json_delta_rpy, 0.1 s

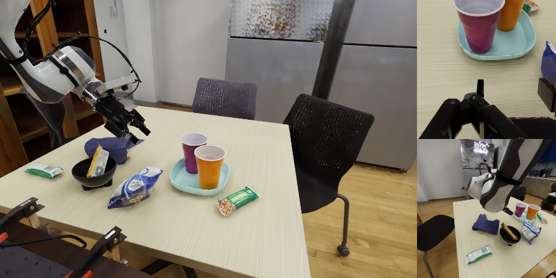R 569 72 117, 1 -79 -61, -100 -3 1, 67. Camera 6 -339 436, 86 28 -43, 32 -95 4

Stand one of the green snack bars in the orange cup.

{"arm": {"position": {"x": -6.0, "y": 13.1, "z": 1.3}, "rotation": {"roll": 0.7, "pitch": 0.3, "yaw": 0.0}, "grip": 0.77}}
